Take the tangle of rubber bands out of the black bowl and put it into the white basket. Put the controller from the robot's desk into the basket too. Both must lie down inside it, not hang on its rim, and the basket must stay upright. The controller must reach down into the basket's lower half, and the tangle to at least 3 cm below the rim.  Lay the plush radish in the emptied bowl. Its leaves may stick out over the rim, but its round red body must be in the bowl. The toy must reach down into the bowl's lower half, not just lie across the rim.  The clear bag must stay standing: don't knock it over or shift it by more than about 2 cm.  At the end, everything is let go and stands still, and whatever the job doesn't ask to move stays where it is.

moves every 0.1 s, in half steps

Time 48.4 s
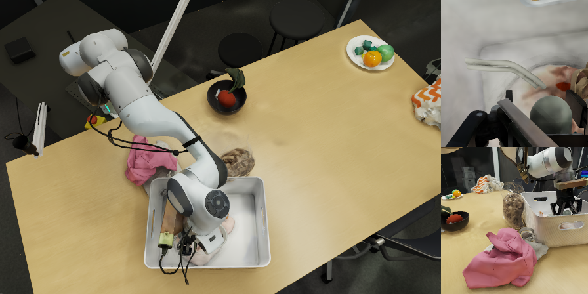C564 R468761290465593490511515598062e423676394

R503400524
R495370536
R488350543
R482344546506498503500
R480350546507496501500
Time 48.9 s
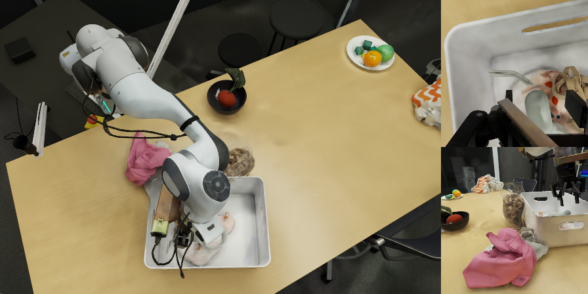C564 R467736293465593488512517598062e421668398

R482382541507496501500
R486412536509496502500
R493454529510496501500
R497482521510496501500
R499498518510496501500
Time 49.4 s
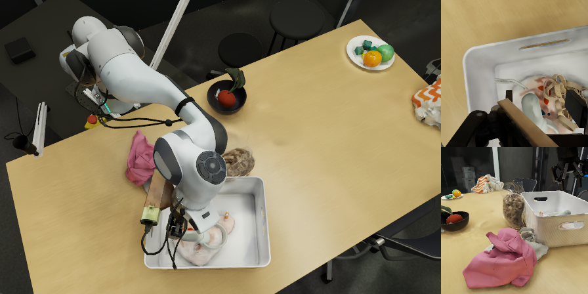C564 R465722296465593488513517598062e419663401

R501504517510496501500
R501502517510494501500
R505502513507496501500
R506500508
R506500503
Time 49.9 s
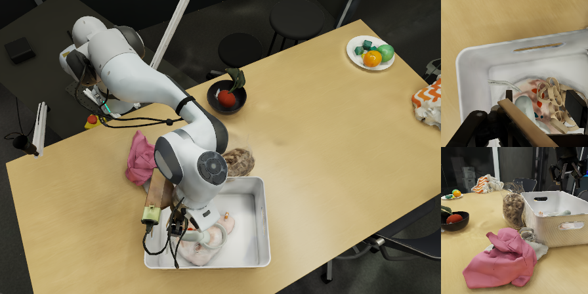C564 R464722298464593491510514599062e419663401

R504502498
R503502497
R500504497
hold
hold
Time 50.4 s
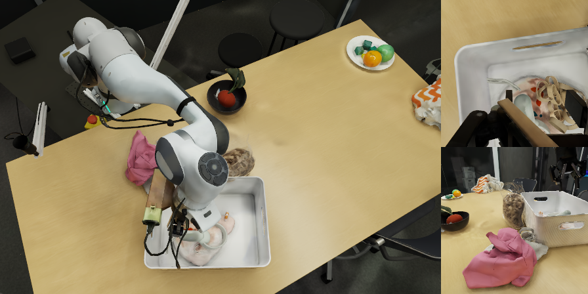C564 R465722298464593491510513599062e420664401

hold
hold
hold
hold
hold
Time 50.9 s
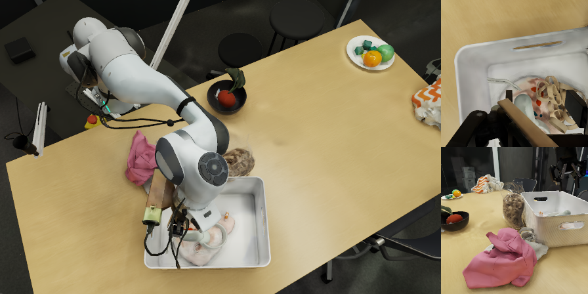C564 R465722298464593491510513599062e420664401

hold
hold
hold
hold
hold
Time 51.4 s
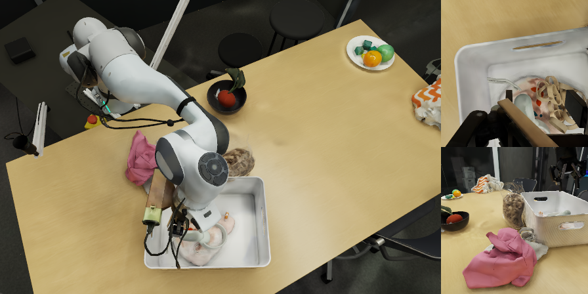C564 R465722298464593491510513599062e420664401

hold
hold
hold
hold
hold
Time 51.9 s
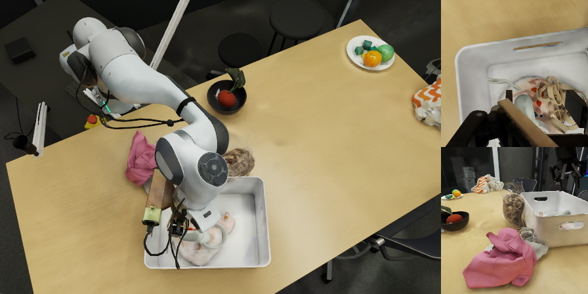C564 R465722298464593491510513599062e420664401

done
